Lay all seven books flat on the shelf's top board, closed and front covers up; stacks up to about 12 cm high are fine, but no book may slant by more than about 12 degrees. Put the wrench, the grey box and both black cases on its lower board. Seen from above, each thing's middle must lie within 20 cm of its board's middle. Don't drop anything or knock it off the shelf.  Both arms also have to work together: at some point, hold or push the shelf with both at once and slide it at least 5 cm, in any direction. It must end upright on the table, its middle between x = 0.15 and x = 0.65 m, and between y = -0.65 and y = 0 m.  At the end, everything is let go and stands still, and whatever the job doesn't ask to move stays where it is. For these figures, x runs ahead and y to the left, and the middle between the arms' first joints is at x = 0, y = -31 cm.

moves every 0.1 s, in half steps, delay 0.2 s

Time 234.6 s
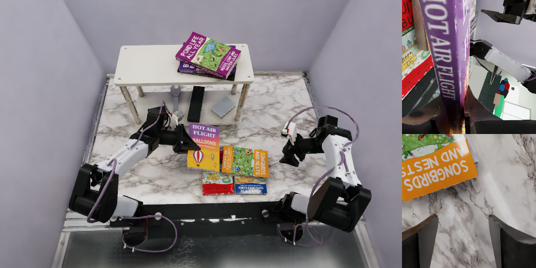C561 R583709344440575529544500590065 L498696343593536510535407506014

L494458487504490500490
L490412475508480498490
L483370463515472495490
L479342456520466491490
L473342461516460489490
L468354468509456487490
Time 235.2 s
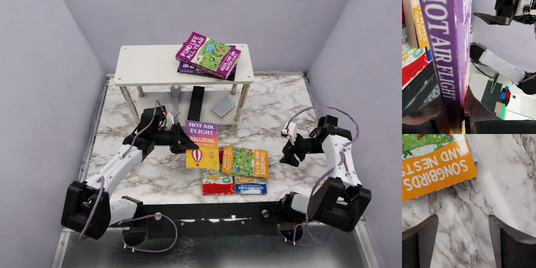C561 R583709344440575529544500590065 L496685340592534520534406503014

L462368478504450486490
L455372488502448482490
L451376502503444481490
L448378514504444479490
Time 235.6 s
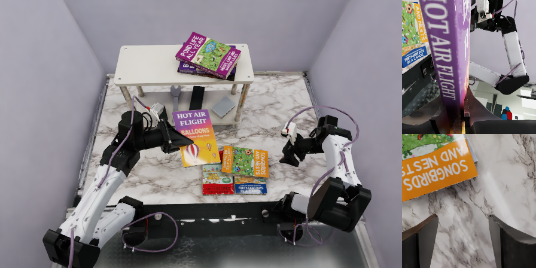C561 R583709344440575529544500590065 L491661334588525540528404498013

L447384531505442477490
L443388544503440476490
L438392560503438476490
L434394570506438475490
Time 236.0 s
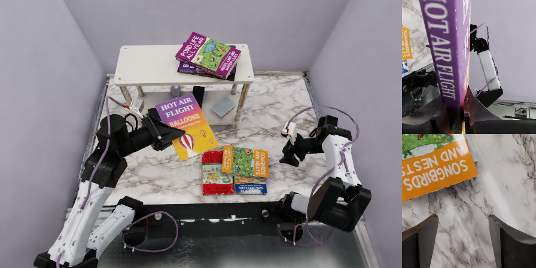C561 R583709344440575529544500590065 L485643334579516559520402499013

L435400584506436475490
L435408594505436477490
L437420600504440479490
L435428598506442480490
